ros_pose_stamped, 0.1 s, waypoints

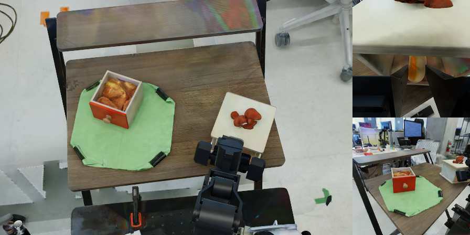R 378 -137 42, 73 -31 -60, -38 -92 1, 26. Camera -125 57 1204, 47 -3 -88, -6 -100 0
pose: {position: {x: 0.3775, y: -0.1368, z: 0.0416}, orientation: {x: 0.879, y: -0.174, z: 0.436, w: 0.089}}
gripper: {position: 0.0258}

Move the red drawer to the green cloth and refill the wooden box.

pose: {position: {x: 0.3810, y: -0.1399, z: 0.0389}, orientation: {x: 0.872, y: -0.165, z: 0.453, w: 0.091}}
gripper: {position: 0.0196}
